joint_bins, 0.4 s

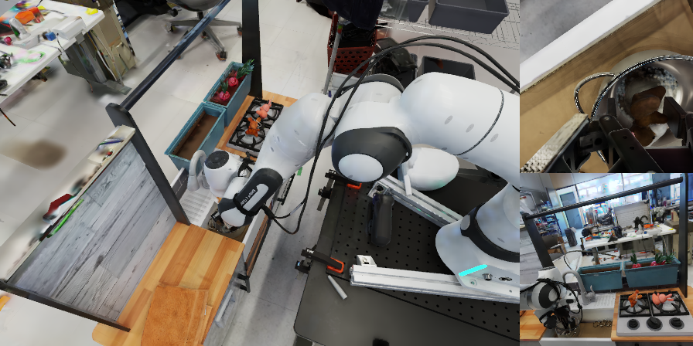R joints 2 79 1 -75 0 150 32, 630 44 50, -8 3 -100, 50 87 -2, 50. Camera 364 426 1021, 22 -52 -83, -92 -39 0

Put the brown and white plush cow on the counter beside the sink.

128 128 128 128 128 128 128 28
